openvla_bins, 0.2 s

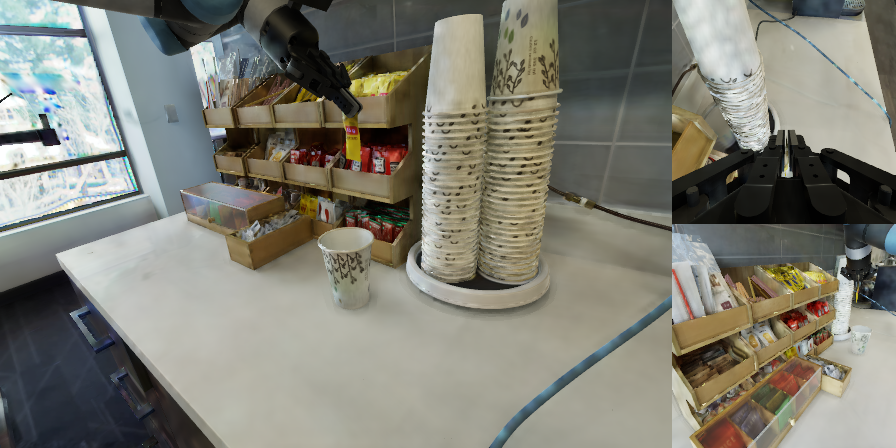R 17 -172 465, 64 76 -13, -54 33 -77, 4. Camera 327, -10 -92 -38

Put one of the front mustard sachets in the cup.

121 146 119 130 108 121 0
